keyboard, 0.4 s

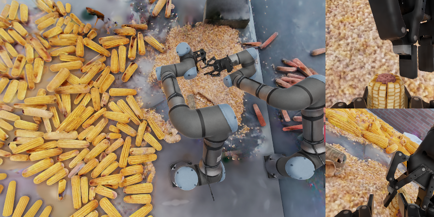R 276 1134 550, -91 35 -22, -38 -54 75, 42. L 232 1164 584, 41 91 8, 20 -1 -98, 51. Camera 1240, 0 97 25, 100 0 0

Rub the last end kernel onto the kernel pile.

R> d1 w1 x1 L> x41
